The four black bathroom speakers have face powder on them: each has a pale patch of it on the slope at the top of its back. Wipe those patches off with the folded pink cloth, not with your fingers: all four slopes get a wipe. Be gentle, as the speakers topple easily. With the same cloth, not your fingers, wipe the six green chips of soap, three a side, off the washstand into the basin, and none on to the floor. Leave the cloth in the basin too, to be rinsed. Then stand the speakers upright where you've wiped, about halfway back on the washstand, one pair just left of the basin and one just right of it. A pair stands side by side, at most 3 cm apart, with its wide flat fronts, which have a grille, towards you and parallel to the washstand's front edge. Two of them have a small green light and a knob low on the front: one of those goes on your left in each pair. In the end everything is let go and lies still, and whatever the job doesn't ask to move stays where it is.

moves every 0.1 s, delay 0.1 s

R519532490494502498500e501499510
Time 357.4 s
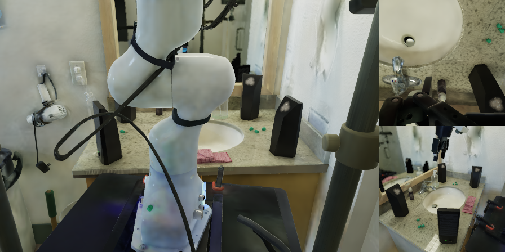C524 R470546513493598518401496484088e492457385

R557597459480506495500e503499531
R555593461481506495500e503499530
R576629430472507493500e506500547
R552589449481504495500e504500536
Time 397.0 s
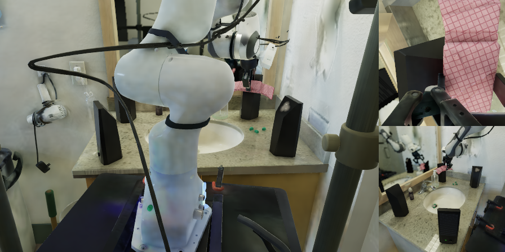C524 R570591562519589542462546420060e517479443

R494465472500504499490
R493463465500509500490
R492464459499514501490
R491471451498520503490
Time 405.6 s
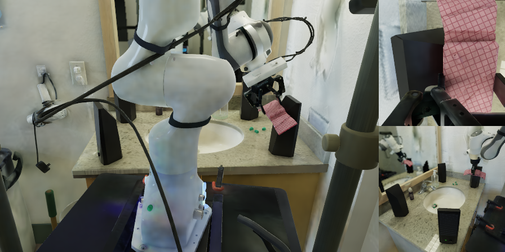C524 R575590487546589502412546493060e506459406

R463482505501502504490
R467490515500502508490
R473498522499501511490
R479505530498500513490
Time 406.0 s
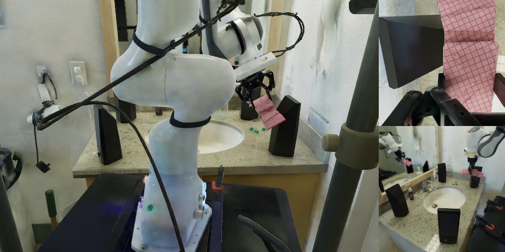C524 R566587491542591504409542495060e504458404

R485509537497500513490
R487514541497500513490
R488516543496500513490
R487517544496499513490
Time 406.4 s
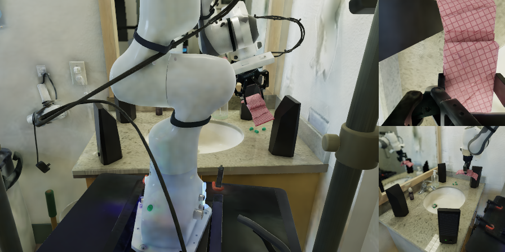C524 R562588502528596504404528496060e504460411

R487516545496499514490
R491511532496499510490
R492510529497499509490
R493509525497499509490
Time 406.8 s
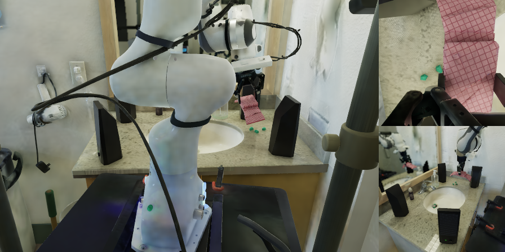C524 R558593514516599503401516495060e505464423

R493507524497500509490
R495504517497500507490
R495503515498500506490
R494503513498500506490
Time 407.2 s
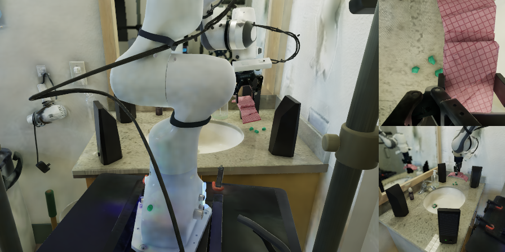C524 R557595521509600502401509495060e506467430

R493502512498500506490
R494501511498499505490
R494501510498499505490
R494501509498500505490
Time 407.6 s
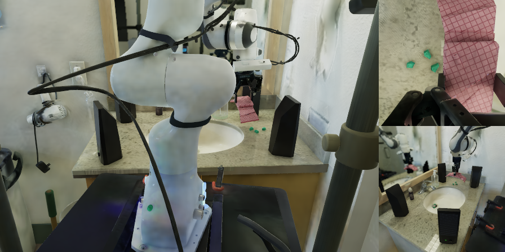C524 R556597525505600502400505494060e507469433

R494500508498500505490
R494500508498500505490
R495499505498500504490
R495498502498500503490
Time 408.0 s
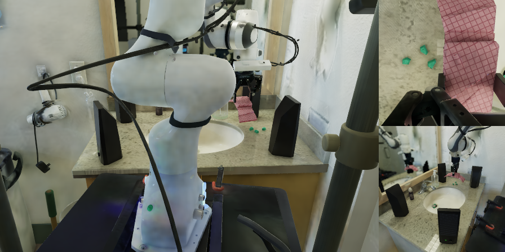C524 R556598528502600501400502494060e508471436

R495498500
R495497499
R495497498
R495496498
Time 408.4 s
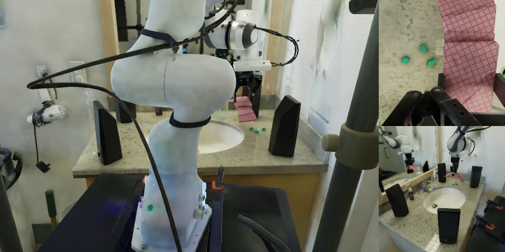C524 R556598528502600501400502494060e508472437

R496496498
R497497499
R498498499
R499498499
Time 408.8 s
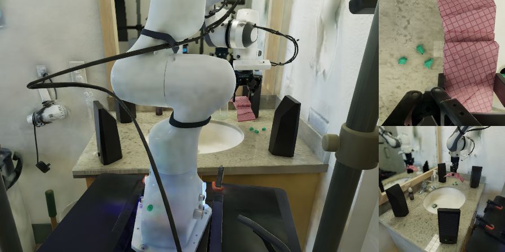C524 R555597528500600500400500494060e508472437

hold
hold
hold
hold
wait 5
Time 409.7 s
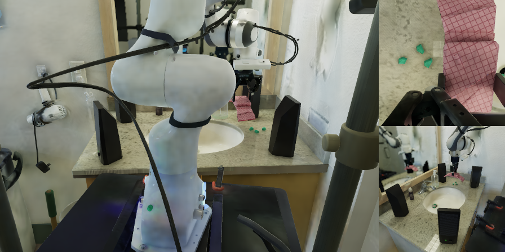C524 R555597528500600500400500494060e508472437

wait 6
R513506500
R526510501
R537515502500500501490
R545519506
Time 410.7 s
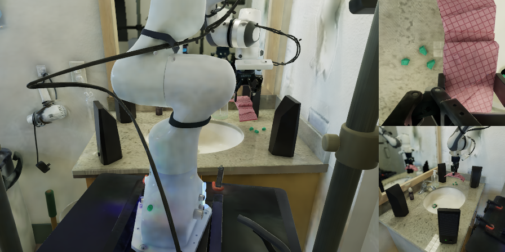C524 R558597527499600500400499494060e509472437

R548522511500500502490
R548524514
R548525516
R547525517499499501490
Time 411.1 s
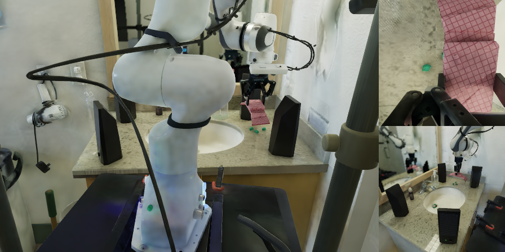C524 R570601526498600500400498495060e515476440

R547524517
R547524517500500502490
R544525516
R541526515
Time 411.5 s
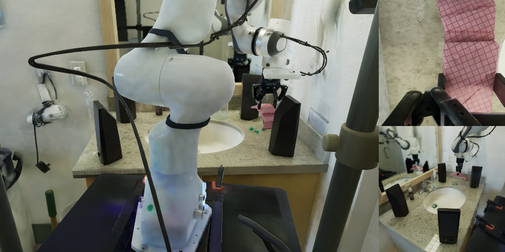C524 R583606527496600500400496495060e521483445

R534528514
R527529514
R518530514
R512531513
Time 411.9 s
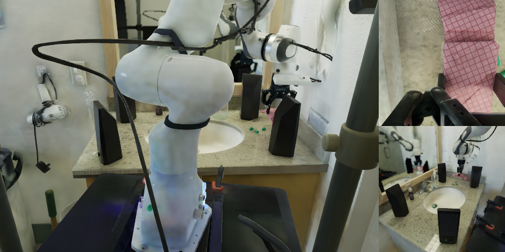C524 R592612528495600500400495495060e527489448

R509532512
R509533511
R509533511
R511533511
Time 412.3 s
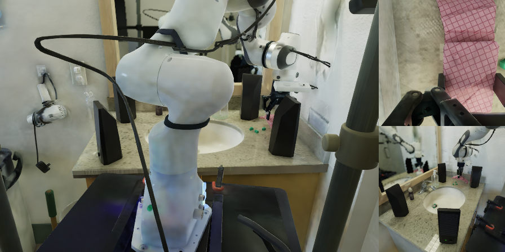C524 R592619528493600499400493495060e529494451

R507531511
R503529511
R492522510
R482515509
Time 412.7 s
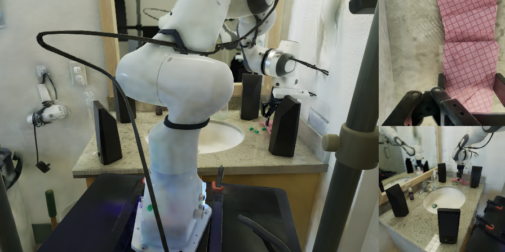C524 R591626529493600498400493495060e530498453

R473510507
R467508504
R462506500
R459505496
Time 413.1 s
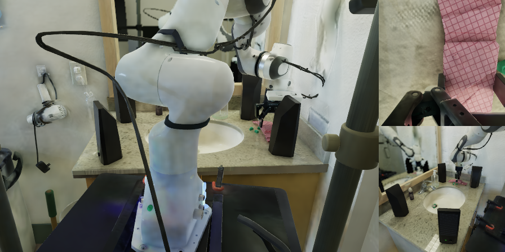C524 R585628531493600500401493492060e527497454

R459505494
R459505493
R459505493500503498490
R459505492500503498490
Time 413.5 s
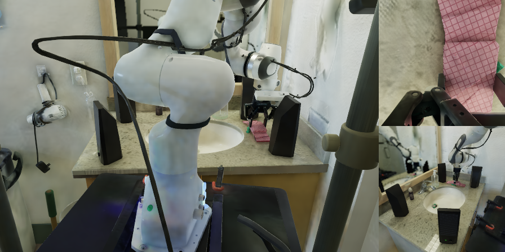C524 R573628531493600500401493492060e522493453

R460503493500503498490
R460502493500503498490
R461496493500503498490
R465493494501503498490
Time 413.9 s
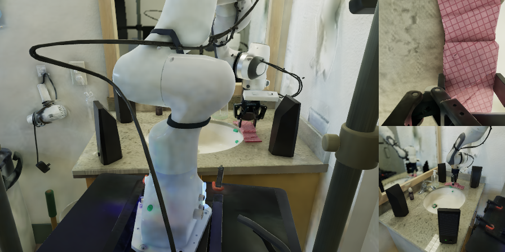C524 R562627530493600499401493492060e518489452

R471491494501503498490
R471484495501503497490
R469479496501503497490
R477482497502503497490
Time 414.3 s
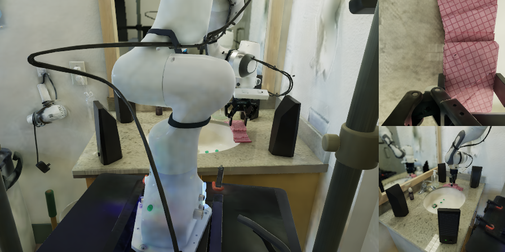C524 R552625529492600498401492492060e513485450

R487488497501503497490
R497495496501503496490
R503500496501503496490
R505502497501503496490
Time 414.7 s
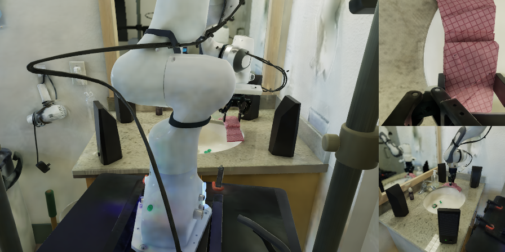C524 R546620529491600499401491492060e510481448

R505502499501502496490
R504501499500502497490
R503500500
R502499500
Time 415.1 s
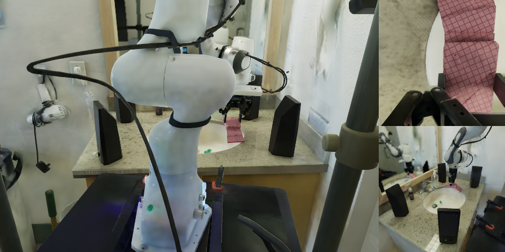C524 R547621529493600500400493494060e510481448

hold
hold
hold
hold
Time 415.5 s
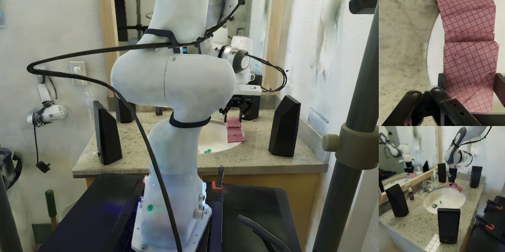C524 R547621529495600500400495495060e509481448

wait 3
R488507498500492500490
R475514496501485499490
R464520495501478499490
R458524495501475500490
